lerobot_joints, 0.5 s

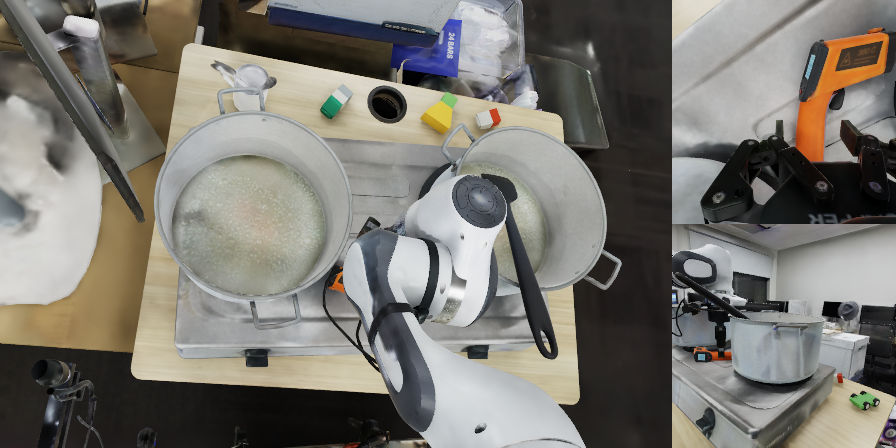R joints 2 -6 -14 -139 -1 134 22, 466 -98 139, 0 0 -100, 54 84 0, 65. Camera 306 200 983, 24 -24 -94, -5 -97 23
{"j1.pos": 2.5, "j2.pos": -6.0, "j3.pos": -14.5, "j4.pos": -139.0, "j5.pos": -0.7, "j6.pos": 134.0, "j7.pos": 22.2, "grip.pos": 74}

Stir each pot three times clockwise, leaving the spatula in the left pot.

{"j1.pos": 1.5, "j2.pos": -20.5, "j3.pos": -13.7, "j4.pos": -138.1, "j5.pos": -5.2, "j6.pos": 120.1, "j7.pos": 24.4, "grip.pos": 74}
